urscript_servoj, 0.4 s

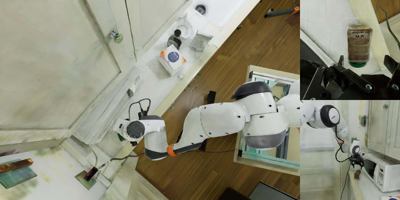R joints 18 49 2 -86 1 146 -15, 713 256 116, 16 9 -98, -54 84 -1, 84. Camera 612 209 1201, 3 -14 -99, -98 -21 1
servoj([0.3137, 0.8565, 0.0262, -1.5026, 0.0243, 2.5568, -0.2688])
rq_move(0)

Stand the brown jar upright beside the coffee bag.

servoj([0.2980, 0.8598, 0.0376, -1.4998, 0.0542, 2.5791, -0.3224])
